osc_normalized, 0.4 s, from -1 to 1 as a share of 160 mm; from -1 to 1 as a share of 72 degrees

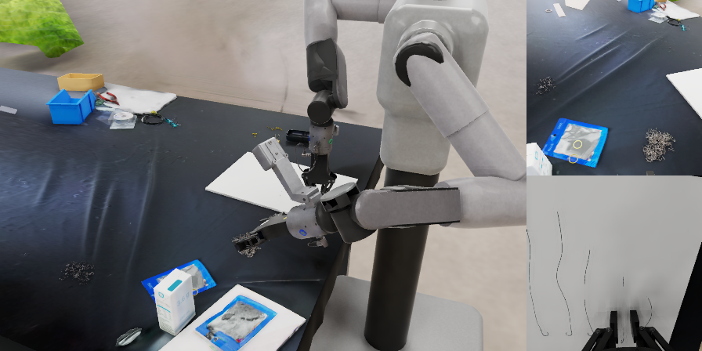R 216 45 20, 0 0 -100, -100 1 0, 13. L 251 426 159, 74 -32 -59, -37 -93 3, 70. Camera -46 1151 758, 30 -80 -51, -94 -35 -1

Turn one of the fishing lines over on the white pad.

[-0.002, 0.001, -0.044, 0.000, 0.000, 0.000, 0.84, 0.000, 0.000, 0.000, 0.000, 0.000, 0.000, -1.00]
